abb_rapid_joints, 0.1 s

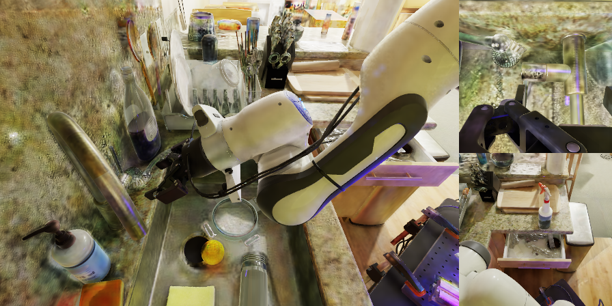R joints 19 44 22 -102 -17 196 -7, 618 556 276, 49 65 -58, -80 60 0, 84. Camera 265 615 662, 58 -44 -68, -59 -81 2
MoveAbsJ [19.5,44.1,22.1,-101.9,-17.2,196.4,-6.9], vmax, fine, tool0;
g_MoveTo 83.6;

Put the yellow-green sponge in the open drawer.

MoveAbsJ [22.5,40.8,19.5,-105.8,-15.1,194.2,-6.0], vmax, fine, tool0;
g_MoveTo 88.9;
